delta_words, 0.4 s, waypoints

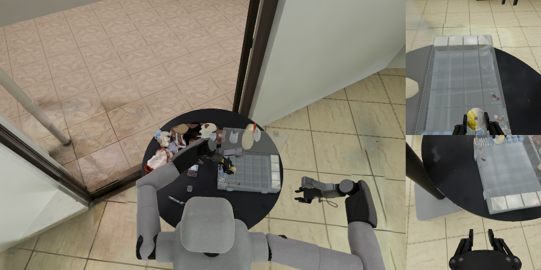R 471 1160 372, -54 83 15, 27 0 96, 30. L 154 1212 540, 56 82 -7, -13 0 -99, 35. Camera 1327, -1 85 53, 100 1 0

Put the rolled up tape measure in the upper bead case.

R right 0 tipaway 0 close 1 L right 2 down 7 tipaway 0 close 7
